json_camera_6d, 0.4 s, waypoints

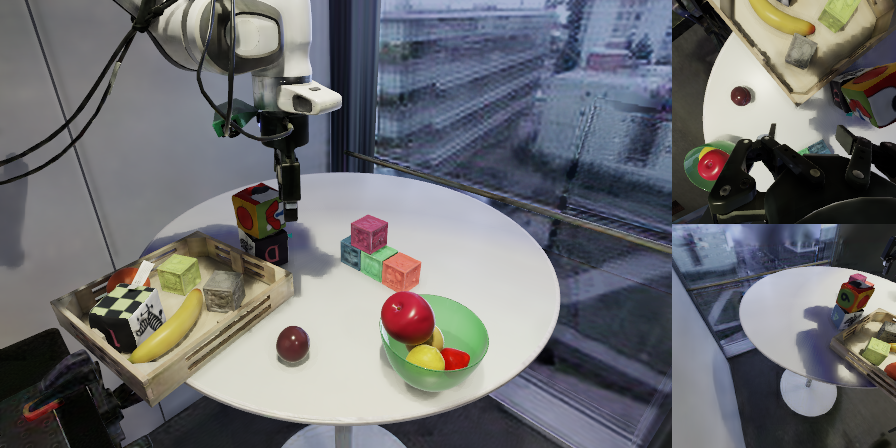R -81 -24 671, -2 89 45, -23 -44 87, 85. Camera 483, 0 -88 -48
{"arm": {"position": [-0.081, -0.024, 0.671], "rotation": [-0.974, 0.084, -0.210, -0.225, -0.439, 0.870], "gripper": 0.085}}

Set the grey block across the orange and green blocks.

{"arm": {"position": [-0.193, 0.029, 0.666], "rotation": [-0.993, -0.052, 0.107, 0.118, -0.471, 0.874], "gripper": 0.085}}
